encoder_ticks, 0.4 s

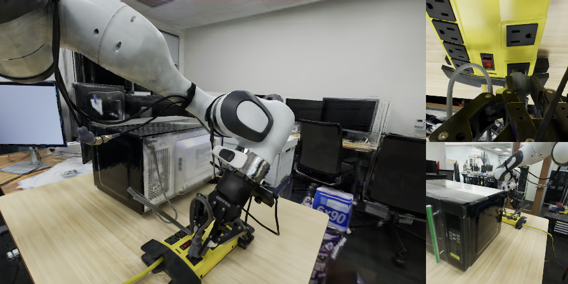R joints -12 59 -28 -65 16 84 147, 503 -314 72, -53 22 -82, -14 -98 -16, 25. Camera 226 -532 380, 79 57 -24, 59 -80 5
1907,2722,1733,1303,2226,3005,3719,25

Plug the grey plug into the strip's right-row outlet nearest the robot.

1905,2730,1736,1307,2229,3009,3718,0
